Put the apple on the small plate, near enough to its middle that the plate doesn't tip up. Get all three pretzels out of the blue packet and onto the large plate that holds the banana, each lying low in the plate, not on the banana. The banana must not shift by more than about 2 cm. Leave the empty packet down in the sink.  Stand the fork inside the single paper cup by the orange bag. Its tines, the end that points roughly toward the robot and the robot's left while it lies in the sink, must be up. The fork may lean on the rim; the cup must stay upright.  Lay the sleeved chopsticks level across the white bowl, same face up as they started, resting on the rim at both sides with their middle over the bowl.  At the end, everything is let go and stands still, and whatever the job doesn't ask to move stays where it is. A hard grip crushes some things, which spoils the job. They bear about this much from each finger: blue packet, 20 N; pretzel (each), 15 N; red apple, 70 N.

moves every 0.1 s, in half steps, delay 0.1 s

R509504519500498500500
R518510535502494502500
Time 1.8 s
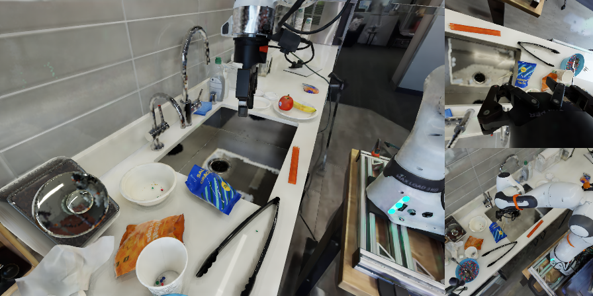C537 R519566367503597476472477407088e627460357

R531516562502490502500
R543518582505486503500
R540516580505488503500
R543516582505486503500
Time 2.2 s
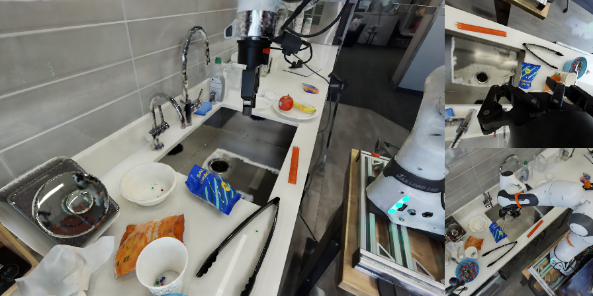C537 R522569375504597476475478406088e627460358

R545514582507486505500
R547516585507484505500
R538510566507488505500
R538510568507486505500
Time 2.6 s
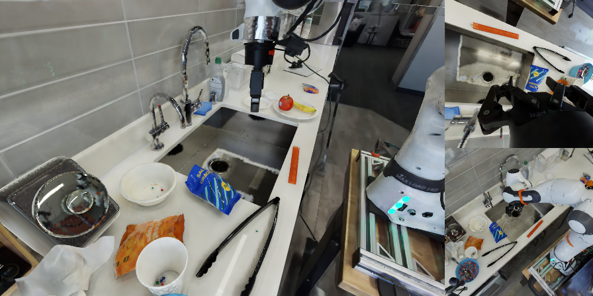C537 R528572386505597477481479404088e627460359

R541510572507486505500
R545512584507484507500
R538510568507488505500
R539510570507486505500
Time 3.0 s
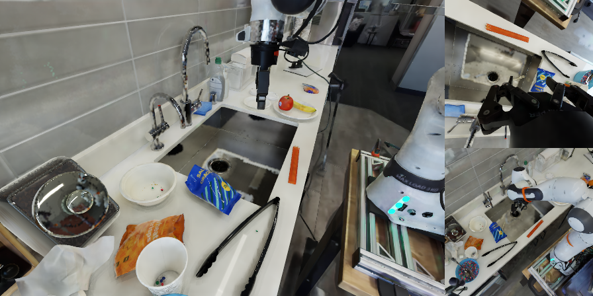C537 R534574396505598479488480403088e628460360

R541512574507484505500
R545516584507484505500
R536514569507488505500
R537516573507488505500
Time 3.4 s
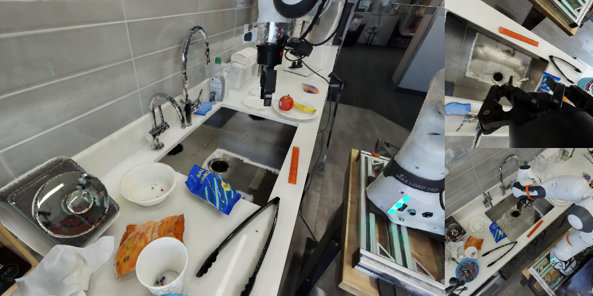C537 R539576406505598481494482402088e629460361

R536518577507484505500
R541520586507482503500
R533518571505486503500
R533520573507486503500
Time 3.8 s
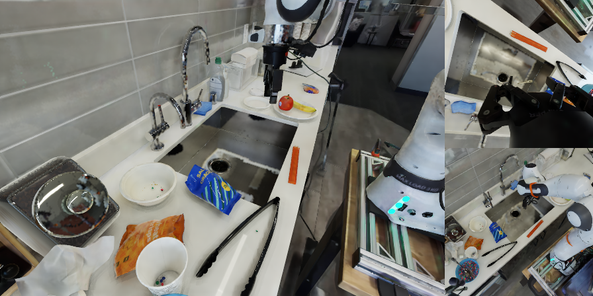C537 R545579416504598483501483401088e629460363

R534520579507486503500
R538520589507484503500
R531516574507486503500
R532516580506486501500
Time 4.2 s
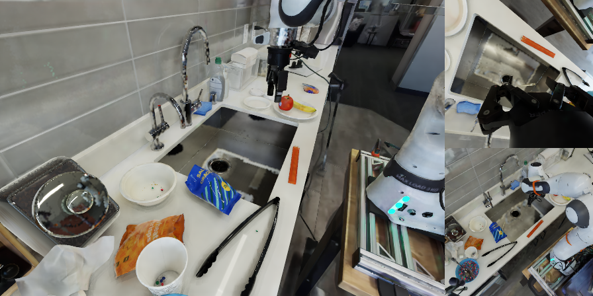C537 R551582426504599485507485401088e627460365

R531516584506484501500
R535518595507484503500
R526514581506486501500
R529516584506486501500
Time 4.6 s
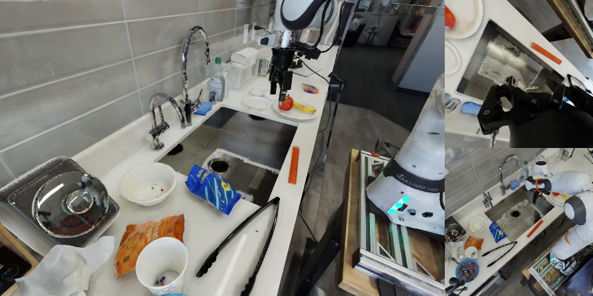C537 R557585437504599487514487402088e625461368

R530516588506484501500
R535518597507484503500
R529514582506486501500
R531516584506486501500
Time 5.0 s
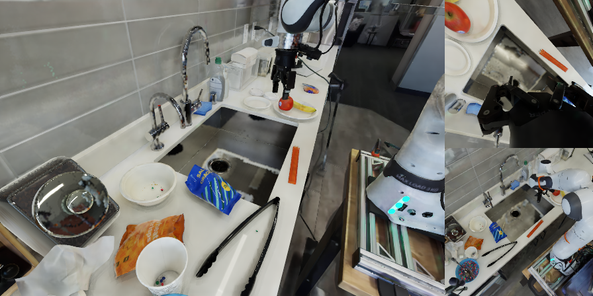C537 R563587448503599489520488403088e623462372

R532516588506484501500
R535518597507484503500
R529514582506488501500
R529516584506488501500
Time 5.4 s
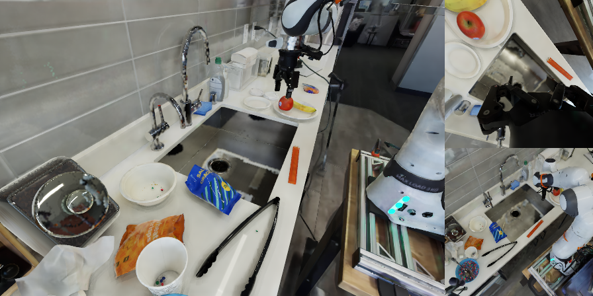C537 R568590458504600491526491404088e620464376

R527518587505486503500
R531518594505484503500
R524516581505488503500
R527518585505488503500
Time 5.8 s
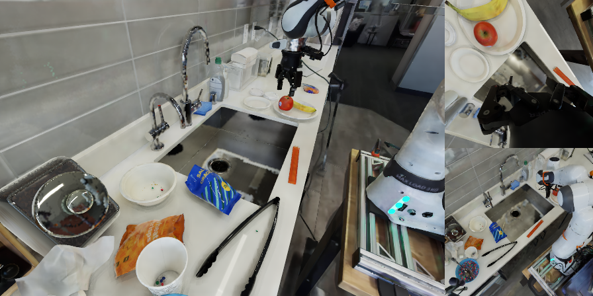C537 R574592468504600493533492406088e617466381

R525518587505486505500
R531520596505484505500
R524516581505488505500
R527518585505488503500
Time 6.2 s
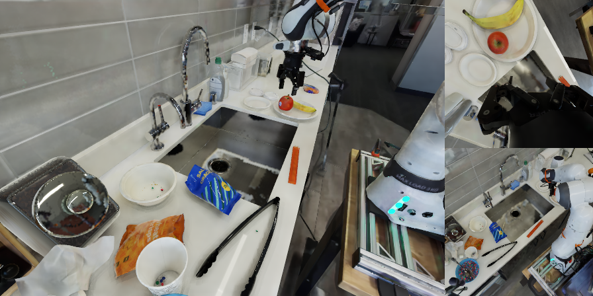C537 R578594477503600495538494408088e615468385

R528518589505488503500
R531520598505486505500
R525516583505488505500
R524516581505488503500
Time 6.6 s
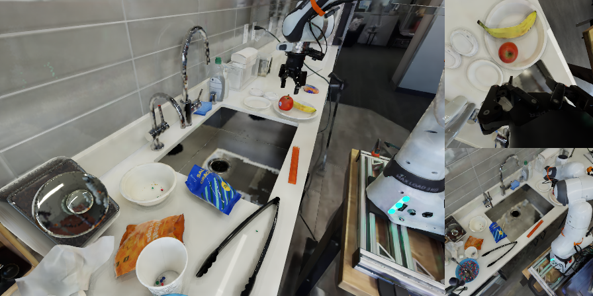C537 R584597487503600496543496410088e613471391

R519514574505490503500
R514512571505490505500
R513512565503492506500
R510510555503492506500
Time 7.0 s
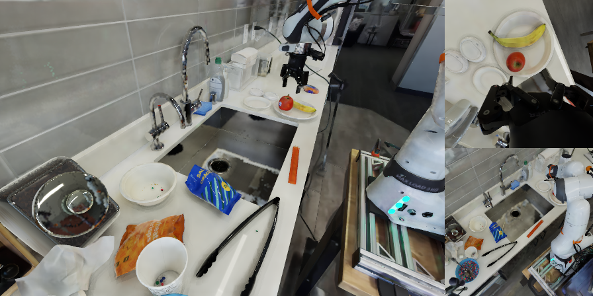C537 R588599495502600498548497412088e611474396

R504508548503494504500
R501506540503494504500
R498504537503494504500
R500504535503496506500
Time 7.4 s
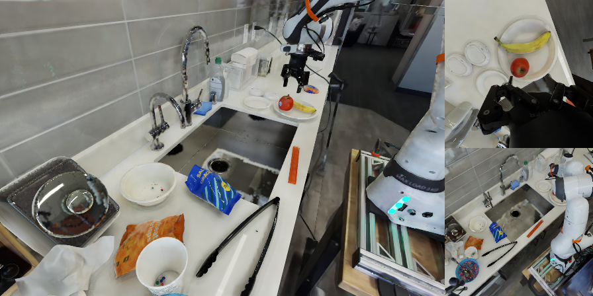C537 R590601500503600499550498413088e611477399

R500504535503496506500
R502504536503496506500
R500502533503496506500
R497502527
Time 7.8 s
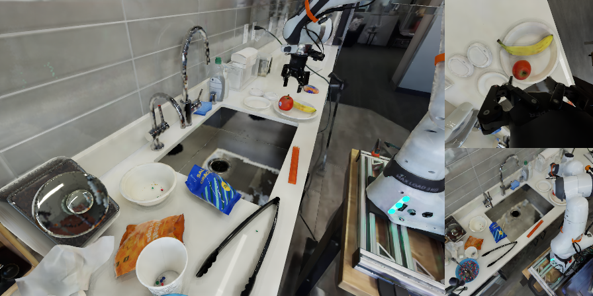C537 R592601503502600499552498414088e610478401

R494500523
R493500519
R493500517
R493500517
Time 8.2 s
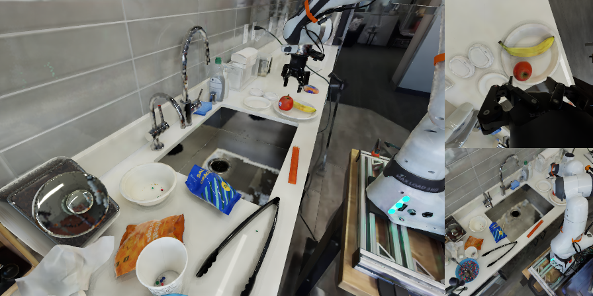C537 R592601504502600499552499415088e611479402

R495500515
R498500513
R499500506
hold
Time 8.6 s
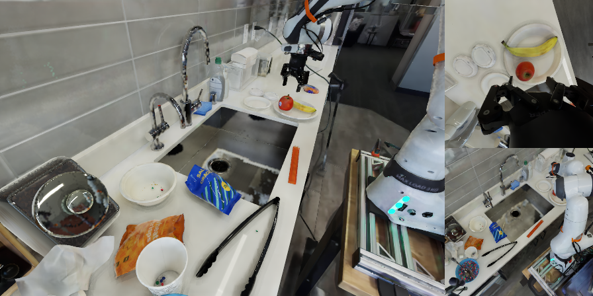C537 R591601506500600500552500415088e611479402

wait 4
R498512498
R496526499
R493538497
R493548497
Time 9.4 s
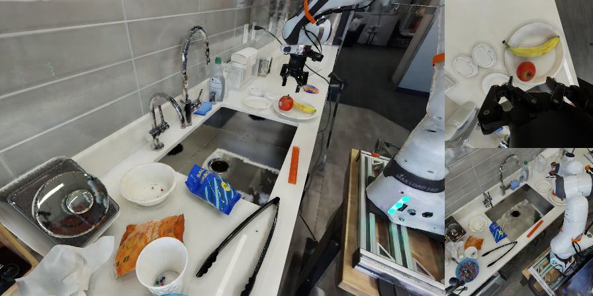C537 R591603506500600500552501415088e610480403

R497560496
R500566498
R502552498
R504548497
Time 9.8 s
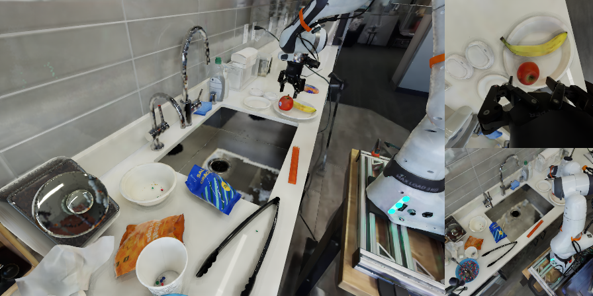C537 R590611506500600500552500415088e608483406

R502538500
R502534500
R502522500
R500520500
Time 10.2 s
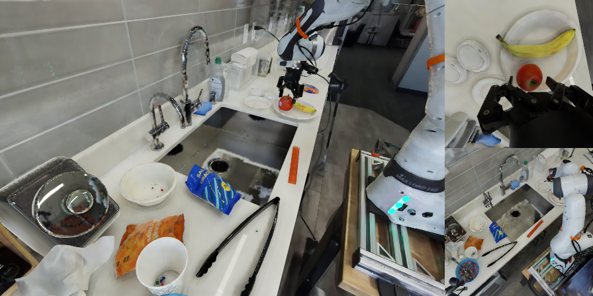C537 R590618505500600500552500415088e607486409

R500516500
R500518500
R500516502
R500516502
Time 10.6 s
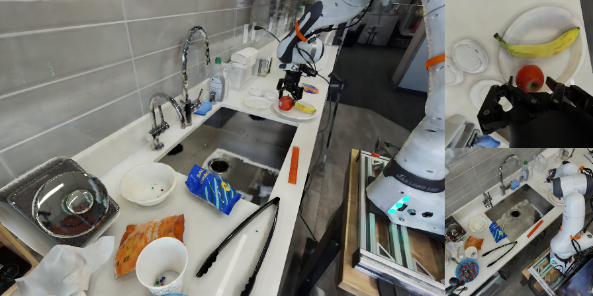C537 R590620505500600500552500415088e607487410

R500516502
R500512502
R498510502
R498506502500500500465
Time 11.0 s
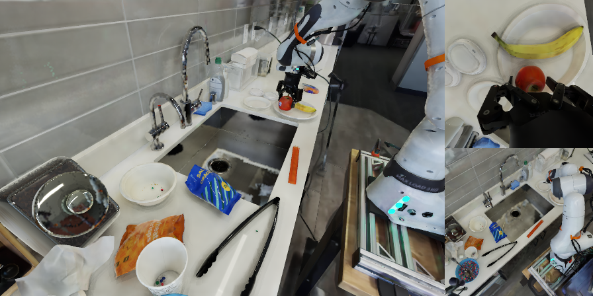C537 R590623505500600500552500415088e606488410

R498504502500500500465
R498502502500500500467
R500500502500500500477
R500500500498500500483
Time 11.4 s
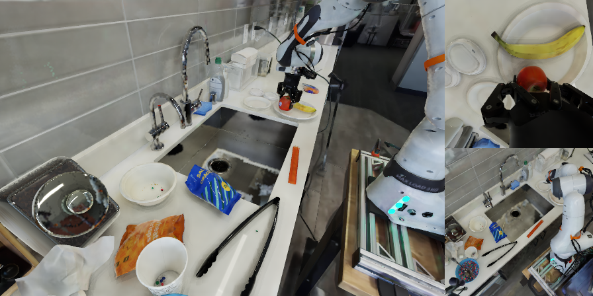C537 R590623505500600500552500415070e606489411

R500500500498500500483
R500500500498500500483
hold
hold
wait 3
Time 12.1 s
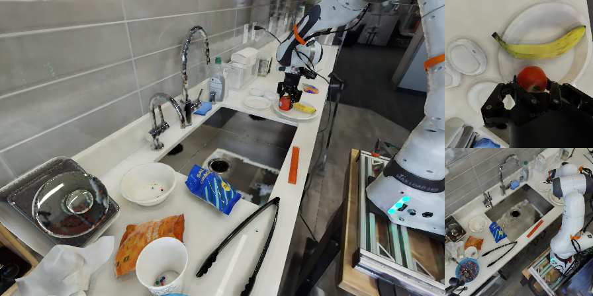C537 R590623506500600500552500415070e606489411

hold
hold
hold
hold
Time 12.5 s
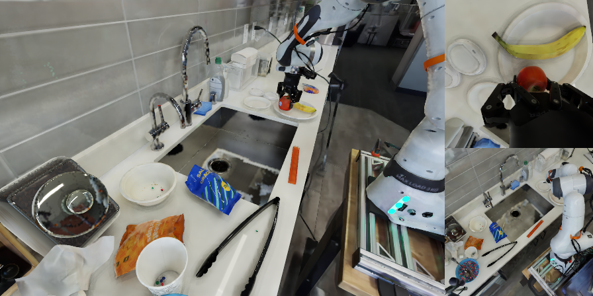C537 R590623506500600500552500415070e606489411

R500476498
R500450498
R469430509
R443414520
R421426526
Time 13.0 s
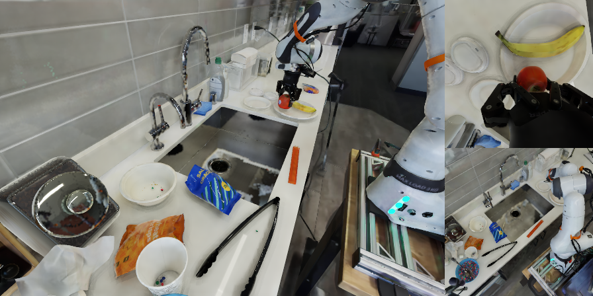C537 R587618507498600498553499415070e606489411

R409448528
R407472528503502493490
R435488525503504491490
R438500531503504491490
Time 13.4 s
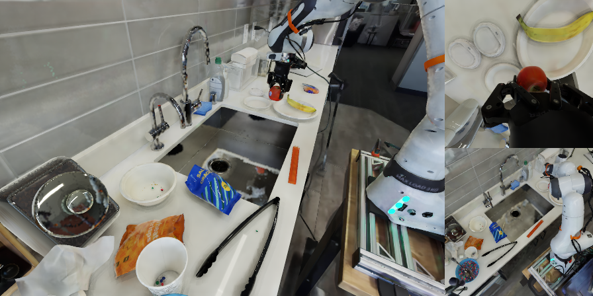C537 R574612510497600498554500416070e604490410

R435502538503504491490
R426498543505504493490
R439496537505504493490
R447510534505504491490
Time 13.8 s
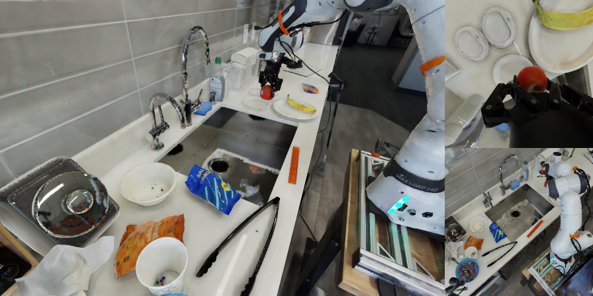C537 R563613513497600498553500415070e600495413

R458524530505504491490
R464530529505504491490
R472528525505502493490
R481524522505502493490
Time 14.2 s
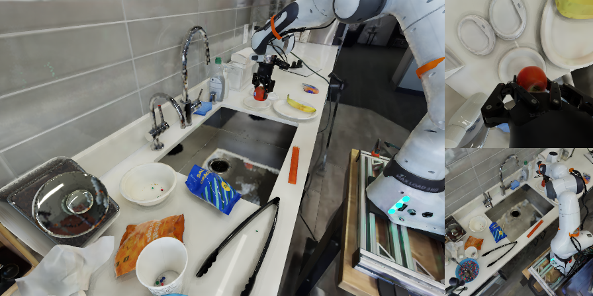C537 R557617516497600498553500415070e597501415

R489518516505504493490
R495514515505504493490
R496510513505504493490
R498510513505504495490
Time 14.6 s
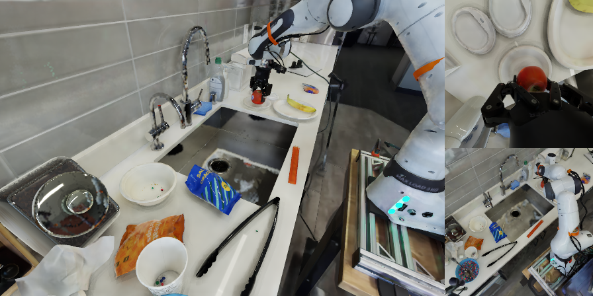C537 R555622516498600497554499416070e596506417

R498508513505504495490
R498508513505504495490
R496504513506504497490
R496500513506504497490
